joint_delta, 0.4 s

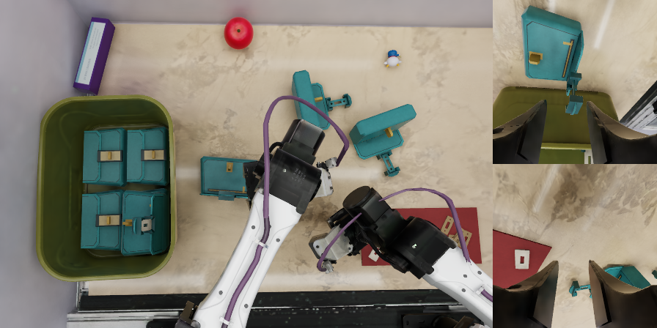R joints 43 102 75 -51 -4 -79, 284 -73 91, 9 20 -98, 84 51 18, 37. L joints -28 116 113 -86 -1 53, 339 161 173, 1 2 -100, -99 -15 -1, 40. Camera 307 199 870, 12 -4 -99, -1 -100 4

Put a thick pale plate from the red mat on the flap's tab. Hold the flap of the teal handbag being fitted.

R460466443419540571499 L480523383607477563501
